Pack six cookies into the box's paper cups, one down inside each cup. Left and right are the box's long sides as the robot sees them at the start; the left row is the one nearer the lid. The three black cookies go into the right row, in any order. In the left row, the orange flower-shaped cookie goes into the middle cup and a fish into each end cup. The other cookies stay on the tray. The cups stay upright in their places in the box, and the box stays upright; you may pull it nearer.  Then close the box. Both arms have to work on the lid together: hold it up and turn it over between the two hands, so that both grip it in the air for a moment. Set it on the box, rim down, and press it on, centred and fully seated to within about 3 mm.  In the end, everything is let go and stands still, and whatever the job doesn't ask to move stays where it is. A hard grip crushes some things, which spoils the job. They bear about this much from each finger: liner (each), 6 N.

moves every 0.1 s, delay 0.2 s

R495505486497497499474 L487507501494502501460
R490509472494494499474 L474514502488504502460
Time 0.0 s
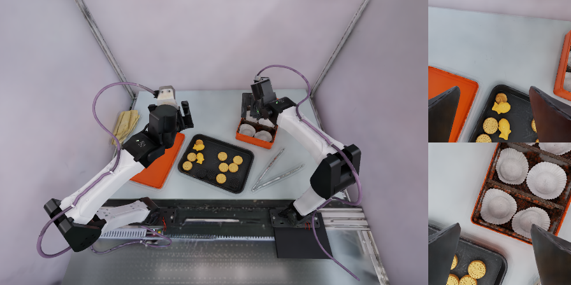C560 R543661382502567575600502496081 L462636361502530595600491501080

R483517453490489498482 L455525502480507504460
R476517438489485499500 L446530501475511505484
R473515430489484499500 L447533498473516505489
R473517429489484500500 L452537497472520505500
R474523430488485499500 L458545497471522505500
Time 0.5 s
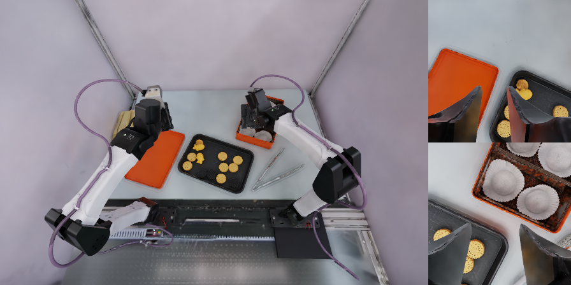C560 R537670367496576565600498508055 L442646363498551586600495505028

R476529430487486499500 L459548497471523505500
R477533431487487498500 L460548498474522504500
R477534433488488499500 L459546499477521504500
R478532438490489499500 L458546500479520505500
R479531443491491500500 L456546502481519505500
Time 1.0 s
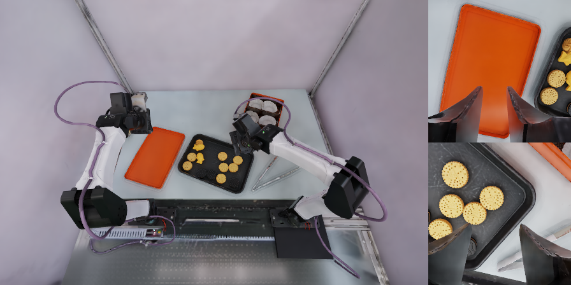C560 R527683341488586549595496530055 L420667363506581558600498492028

R481526453493493501500 L457544504483517506500
R481522461494495502500 L458543504484515505500
R483517471496496503500 L464536504487514505500
R484515477497497503500 L468530505490512505500
R489511486498499502500 L473522504493510505500
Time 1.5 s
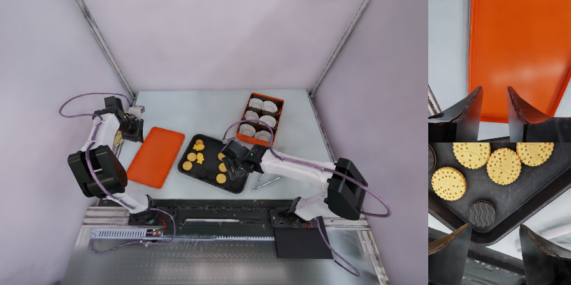C560 R522694322486592538591496542055 L403688363509594533598498478028

R492506493 L475517504494508505500
R494502498 L481507504497506504500
R495501499 L487500504499504504500
R495501499 L492495503500503503500
R496501499 L494493504501502502500
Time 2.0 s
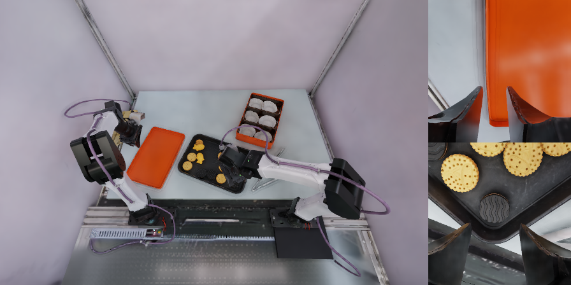C560 R520697319485592536590498544055 L396697363509597523596498471028

R496501498 L495493504
R497500499 L495494503
R498500499 L496495502
L497498499
L498500498
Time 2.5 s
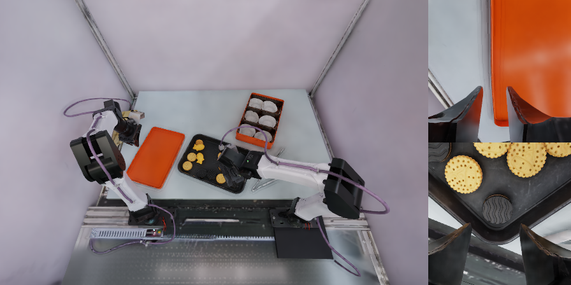C560 R519697318484592536590499543055 L395696364508597525595500469028

hold
hold
hold
hold
hold
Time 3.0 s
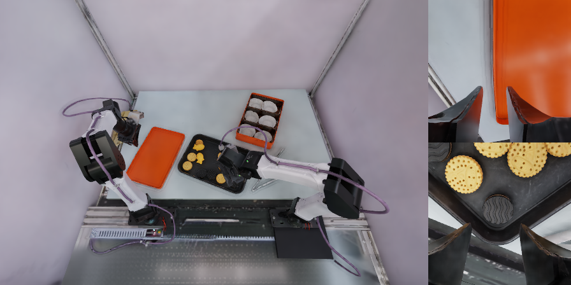C560 R519697318484592536590499543055 L395696364508597524595500469028

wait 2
R501509500500496500500
R501519499500492500500
R502519499500493500500
R503521499500492499500
R500517502501493501500
R499514503501494501500
R500514503501495500500
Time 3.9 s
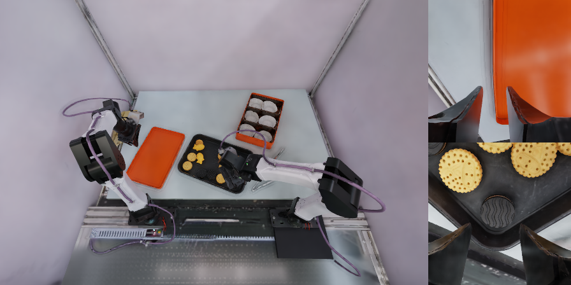C560 R519703317482592534588499548055 L395696364508597524595500469028

R500512503501496500500
R501512503501497500500
R502509502
R502509502
R502509502
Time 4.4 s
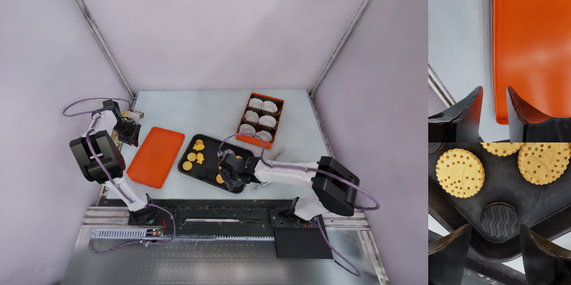C560 R519707317481592534586499551055 L395696364508597524595500469028

R503511502
R504512502
R503508502
R503506502
R502503502
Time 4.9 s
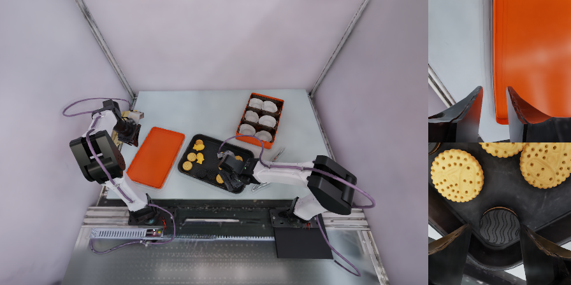C560 R519710317480592534586500551055 L395696364508597524595500469028

R503502502
R504503502
R504503502
R504503501
R503502501
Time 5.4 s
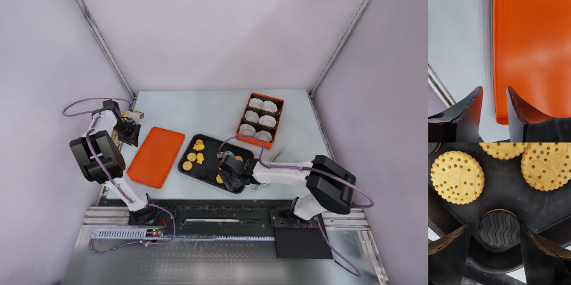C560 R518710317480592534586500552055 L395696364508597524595500469028

R502501501
hold
hold
hold
hold
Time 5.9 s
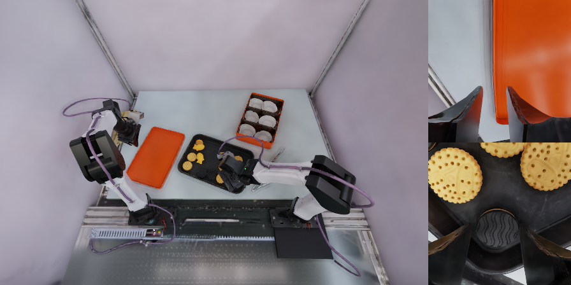C560 R519711317480592534585499553055 L395696364508597524595500469028

hold
R500500500500500500478
R500500500500500500478
R500500500500500500484
R500500500500500500489
R500500500500500500489
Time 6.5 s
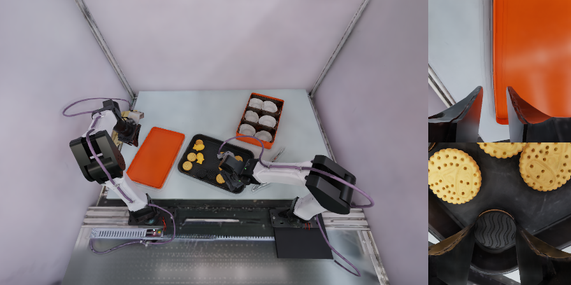C560 R519711318480592534585499553044 L395696364508597524595500469028

R500500500500500500489
R500488500500501500490
R500477500
R502456503500504500490
R502435508501506502490
R511429529502513503490
R524436544501518502490
R540458556499523499490
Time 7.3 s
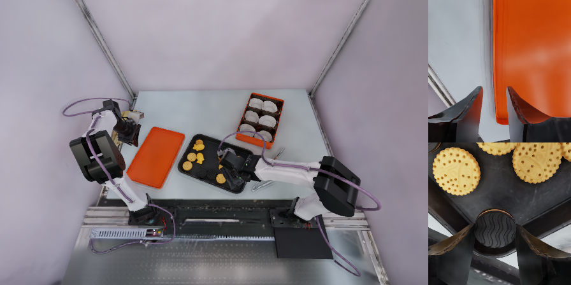C560 R519699320480591535587500550044 L395696364508597524595500469028

R546473559497523497490
R544482560497521498490
R540486562498520498490
R538488564499519499490
R536488566500519500490
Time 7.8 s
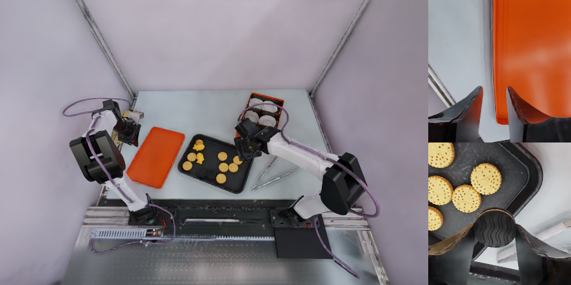C560 R536689346494592539599499516044 L395696364508597524595500469028

R536490568501519500490
R537492568501520500490
R536493568501520500490
R537494568501520500490
R537495565501521500490
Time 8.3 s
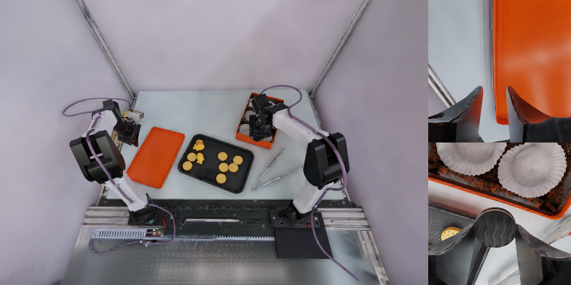C560 R552689373505592538599499489044 L395696364508597524595500469028

R537496562501521500490
R533496552501520500490
R529496544500518499490
R523495532500515499490
R518494525499513498490
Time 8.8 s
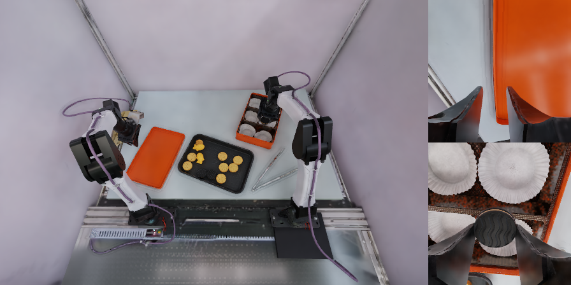C560 R566692398512592537594501466044 L395696364508597524595500469028

R512493512499510498490
R507491504499507498490
R504491496499505498490
R503489498500504498490
R503489500501504498490
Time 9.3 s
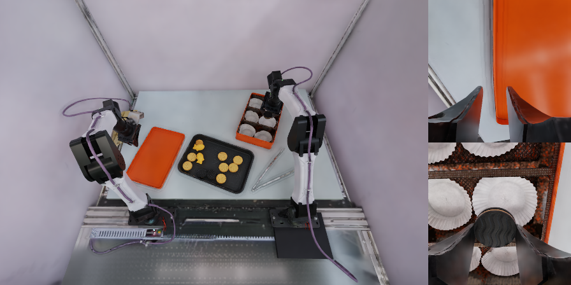C560 R570693404515593534591500458044 L394696364508597524595500469028

R503489501502503498490
R502491501502503498490
R501494500
R500495500
R499495501
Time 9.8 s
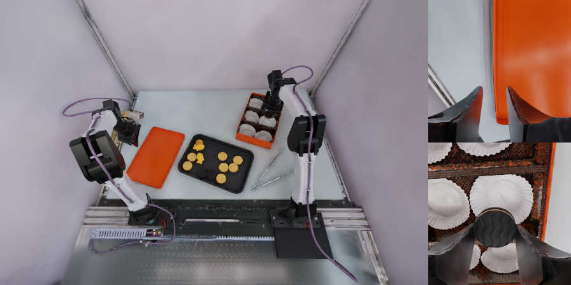C560 R571692404518592534589499455044 L394696364508597524595500469028

R499496501
R499497501
R500497501
R499498500
hold
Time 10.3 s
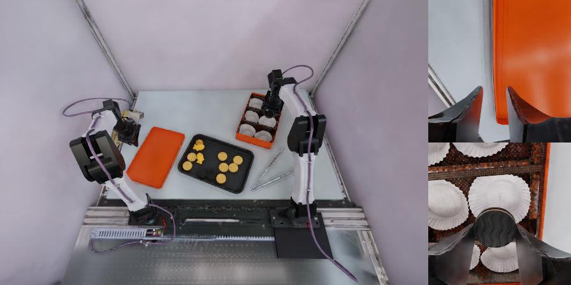C560 R571691404519592534589499454044 L394696364508597524595500469028

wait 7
R501508500
R502518500
R502524500
R500525502
R499514505
R499512506503499501490
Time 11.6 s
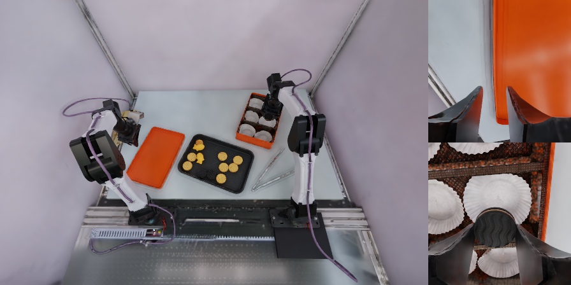C560 R571697403519593532589498454044 L394696364508597524595500469028

R499512505
R499515502
R500511501
R500509502
R499509502
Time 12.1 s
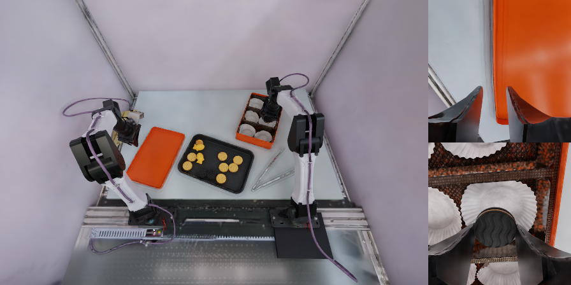C560 R571702404519592534589499454044 L394696364508597524595500469028

R500511501
R500513500
R500512499
R500510500
R500507500
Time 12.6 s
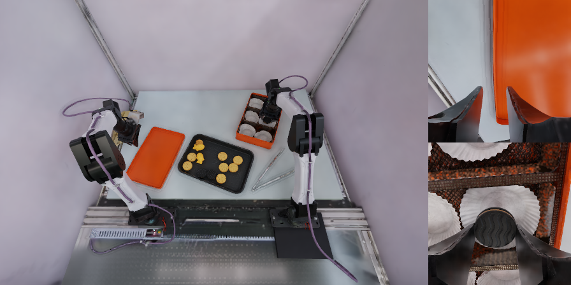C560 R571704404519592535589499454044 L394696364508597524595500469028

R500506500
R500506499
R500506498
R500506498
R500505498
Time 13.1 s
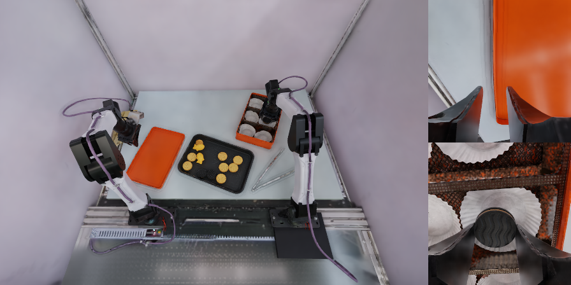C560 R571705405519591536589500454044 L394696364508597524595500469028

R500503500
hold
hold
hold
R500502499
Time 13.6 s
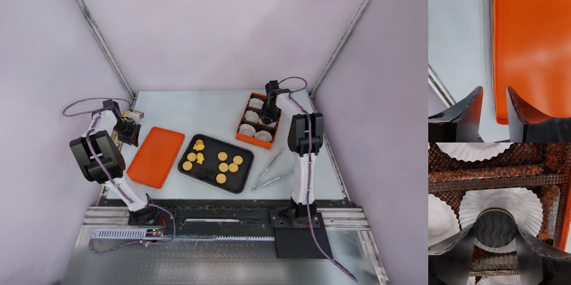C560 R571705404518592536589500455044 L394696364508597524595500469028

hold
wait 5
R500501500499500500514
R500501500500500500507
R500501500500500500505
hold
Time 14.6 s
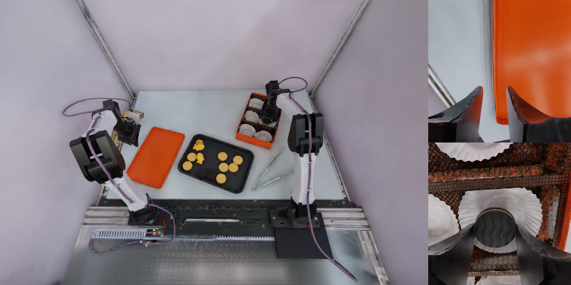C560 R571706404518592536589500455054 L394696364508597524595500469028

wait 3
R500490500500499500500
R500478500500498500500
R499458498501495499482
R497437498502492499482
R478435489505483500522
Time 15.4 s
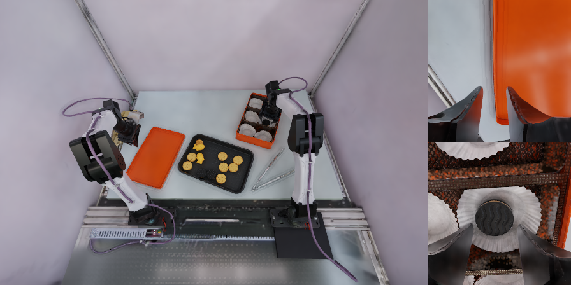C560 R571704404518592534590499456046 L394696364508597524595500469028

R460438477508474500534
R443454464509467500525
R427469461511462500500
R422481467513460502500
R424488472514461503500
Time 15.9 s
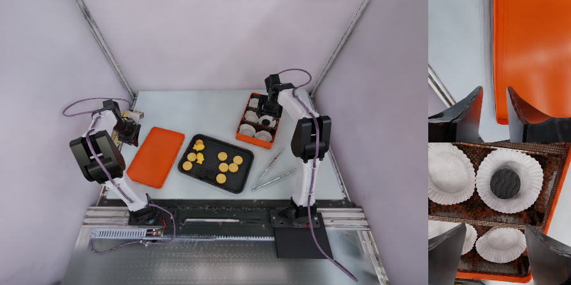C560 R560689394508591542598500482067 L394696364508597524595500469028

R427490474515462504500
R426487475516462505500
R422486474516462507500
R420486473516461508500
R419488471515461509500
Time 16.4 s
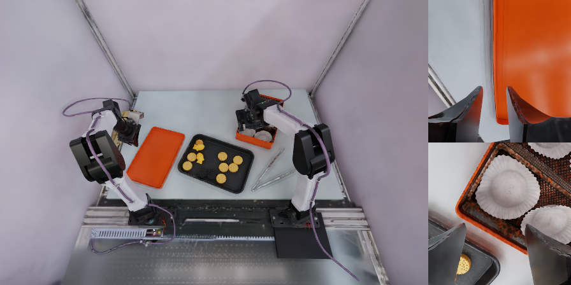C560 R534692379485587547596501528067 L394696364508597524595500469028

R420491468514461510500
R419491467513461511500
R418491466513462512500
R419491466512463512500
R420494465511463512500
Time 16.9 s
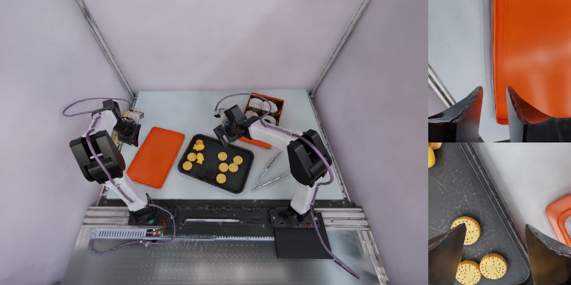C560 R507695366458580542573502569067 L394696364508597524595500469028

R430500468509467511500
R438506471507470509500
R449505477505476507500
R455501481505479507500
R466494489505485507500
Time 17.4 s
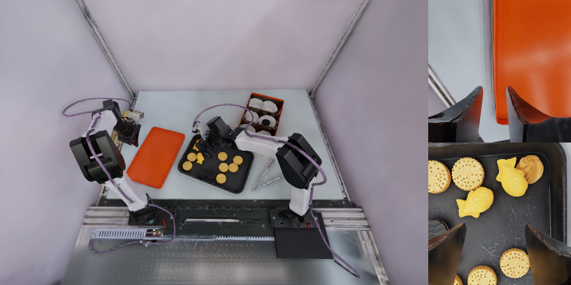C560 R484697354437573528542501591067 L394696364508597524595500469028

R472487496505490507500
R478483501504494507500
R481484503503496507500
R482485502503496506500
R482486502503496506500
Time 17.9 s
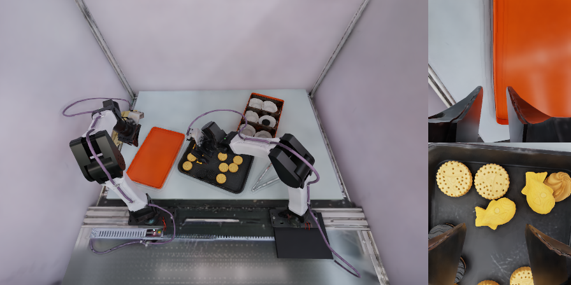C560 R480700351434572523533500594067 L394696364508597524595500469028

R484488501503497505500
R489493499501498503500
R495499498
hold
R502502500
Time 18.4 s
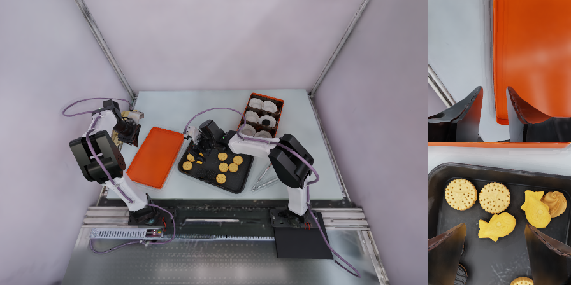C560 R475696352430567522530499595067 L394696364508597524595500469028

R502501500
R502501500
R502501500
R502500500
R502500500
R502501500
R502501500
R502501500
R502500500
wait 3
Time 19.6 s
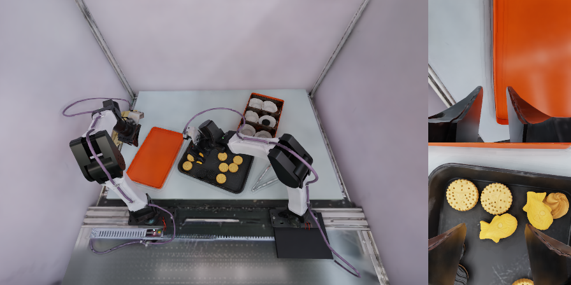C560 R475696351430568522530500596067 L394696364508597524595500469028

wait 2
R500510502
R501519503
R501520503
R501526501
R502528499
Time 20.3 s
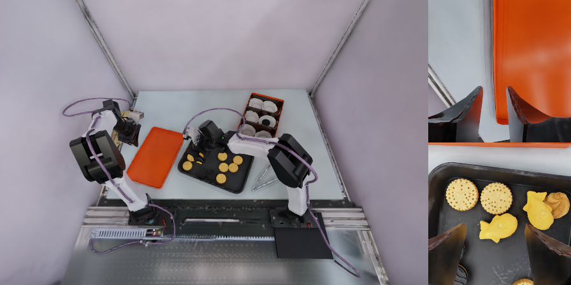C560 R475697352430568522530500596067 L394696364508597524595500469028

R503526498
R504526498
R504524498
R504523498
R504520498
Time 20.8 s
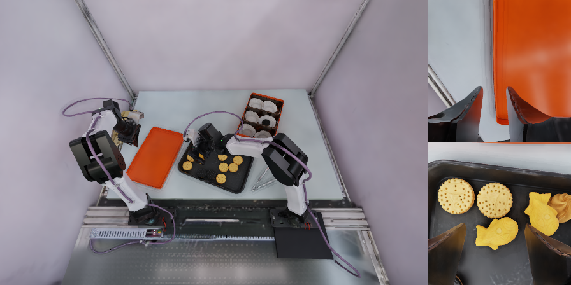C560 R474703352430568522530500596067 L394696364508597524595500469028

R504520497
R504520497
R505522497
R505523497
R506520496
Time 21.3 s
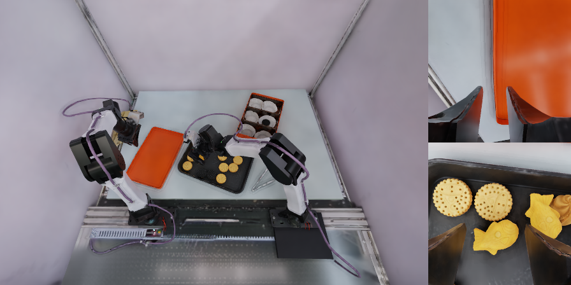C560 R474705353429567522530499596067 L394696364508597524595500469028

R505516496
R506514496
R505513497
R505513496
R506513496
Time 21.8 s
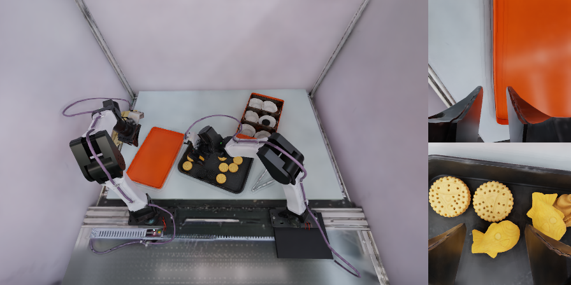C560 R474707353429567522530499596067 L394696364508597524595500469028

R505512496
R503508498
R501503500
hold
hold
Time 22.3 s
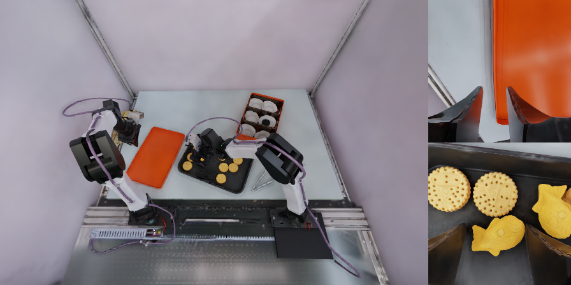C560 R475710351430568522530500596067 L394696364508597524595500469028

hold
hold
R500500500500500500478
R500500500500500500478
R500500500500500500484
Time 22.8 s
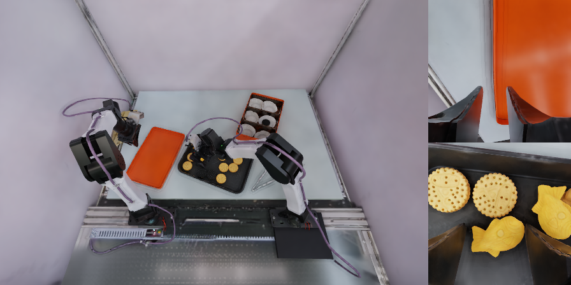C560 R475710351430568522530500596062 L394696364508597524595500469028

R501500500500500500491
R501500500500500500491
R501500500500500500491
R501488500
R501476500500501500490
R505455504500504500490
R509434508499506500490
